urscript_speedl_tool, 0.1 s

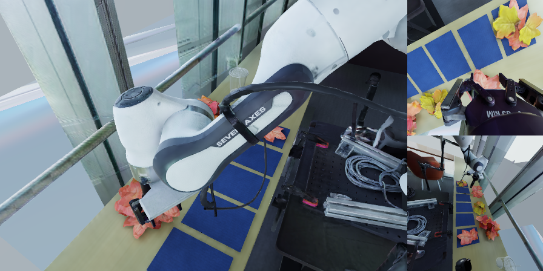R -96 565 312, 6 99 -9, -80 -1 -60, 73. Camera 682, 0 68 73, 100 0 0

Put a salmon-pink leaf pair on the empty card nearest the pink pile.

speedl(in_tool([0.098, -0.009, 0.049, 0.06, 0.00, -0.11]), a=5)
rq_move(116)
